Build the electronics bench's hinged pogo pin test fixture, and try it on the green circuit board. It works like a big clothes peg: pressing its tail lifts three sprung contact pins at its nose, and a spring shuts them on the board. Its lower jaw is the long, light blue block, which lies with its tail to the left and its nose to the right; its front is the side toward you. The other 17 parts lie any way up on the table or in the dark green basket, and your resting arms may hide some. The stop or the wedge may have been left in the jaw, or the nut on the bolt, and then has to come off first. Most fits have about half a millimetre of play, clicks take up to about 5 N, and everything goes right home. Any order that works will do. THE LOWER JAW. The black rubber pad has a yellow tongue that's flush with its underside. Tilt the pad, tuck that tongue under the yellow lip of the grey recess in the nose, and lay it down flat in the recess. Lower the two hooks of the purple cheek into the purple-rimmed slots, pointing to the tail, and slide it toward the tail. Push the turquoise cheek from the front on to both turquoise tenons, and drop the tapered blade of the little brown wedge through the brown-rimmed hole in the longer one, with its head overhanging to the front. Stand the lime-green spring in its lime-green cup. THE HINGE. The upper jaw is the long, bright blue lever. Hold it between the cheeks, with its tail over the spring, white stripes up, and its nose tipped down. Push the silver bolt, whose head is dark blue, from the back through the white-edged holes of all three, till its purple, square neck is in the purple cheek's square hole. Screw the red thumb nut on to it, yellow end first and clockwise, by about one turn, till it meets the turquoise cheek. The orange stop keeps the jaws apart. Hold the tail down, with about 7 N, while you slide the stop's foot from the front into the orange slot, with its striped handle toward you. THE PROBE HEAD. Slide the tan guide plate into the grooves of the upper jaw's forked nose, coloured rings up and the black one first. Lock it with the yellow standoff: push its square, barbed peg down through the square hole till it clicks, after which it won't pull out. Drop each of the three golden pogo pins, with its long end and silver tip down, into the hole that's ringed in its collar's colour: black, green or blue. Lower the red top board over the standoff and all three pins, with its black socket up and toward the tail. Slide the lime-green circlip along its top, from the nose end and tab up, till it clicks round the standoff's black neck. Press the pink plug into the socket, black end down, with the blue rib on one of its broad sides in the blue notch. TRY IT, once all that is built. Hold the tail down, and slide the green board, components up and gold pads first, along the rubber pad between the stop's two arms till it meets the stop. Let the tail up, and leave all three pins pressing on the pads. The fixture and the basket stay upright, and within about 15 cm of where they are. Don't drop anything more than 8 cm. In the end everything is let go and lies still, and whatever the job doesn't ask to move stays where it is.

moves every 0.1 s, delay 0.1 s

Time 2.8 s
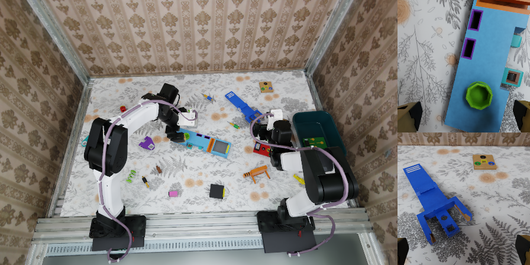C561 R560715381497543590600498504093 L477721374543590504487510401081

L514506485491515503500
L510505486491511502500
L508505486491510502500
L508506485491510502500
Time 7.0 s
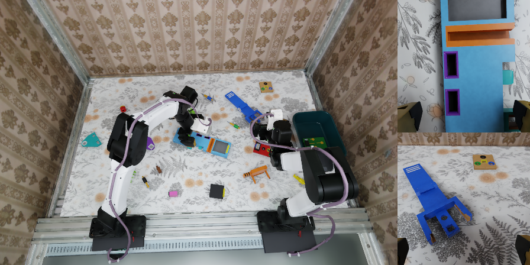C561 R560715381497543590600498504093 L487728371539591490467504406081

L501516496
L500519494497499501500
L499519494497499502500
L499519494497499502500
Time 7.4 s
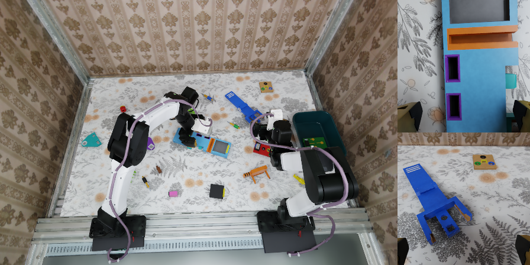C561 R560715381497543590600498504093 L488730370539591490467504406081

L499518494497498502500
L498516495498498502500
L498515496498498501500
L497514496498498501500
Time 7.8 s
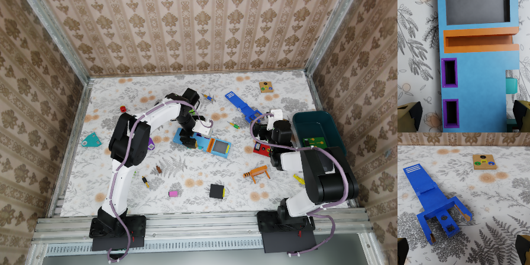C561 R560715381497543590600498504093 L489731370539591489467503406081

L497513497498498501500
L497512497498498502500
L497510498
L498507499
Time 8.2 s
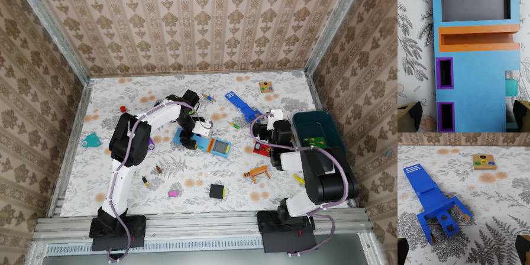C561 R560715381497543590600498504093 L488733369539591488468502405081

L498504499
hold
hold
hold
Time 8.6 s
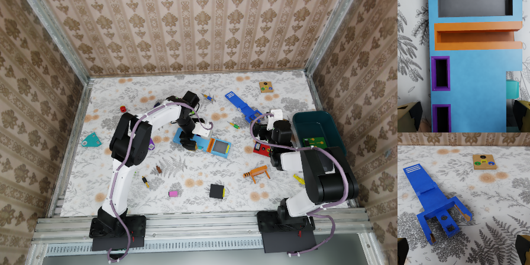C561 R560715381497543590600498504093 L488734369539591488468501405081

L499500501500501500462
L499500500500501500462
L499500500500501500480
L499500501501500500487
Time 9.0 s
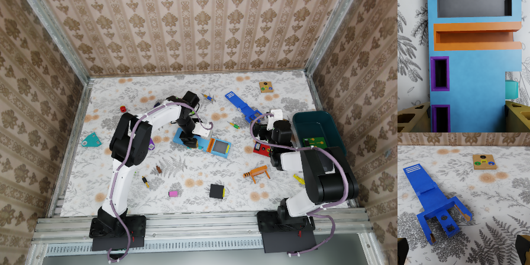C561 R560715381497543590600498504093 L488734369539591488468501405056

L499500501501501500487
L499500501501500500487
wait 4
L506486503502501495490
L514472506504501490490
L522458512507500485490
L530443519511500480490
L530443516511498480490
L531444514511496480490
L531444512511493480490
L532445510510491480490
L532445508508489481490
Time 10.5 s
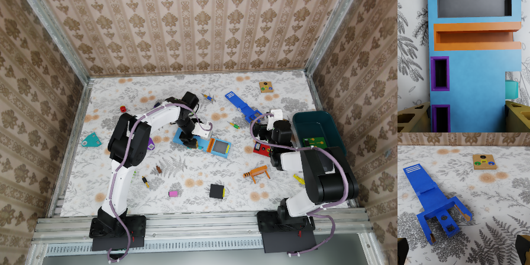C561 R560715381497543590600498504093 L488733369540591492469505405056

L533446506506488481490
L533446503505487481490
L533446502505487481490
L534446500504486481490
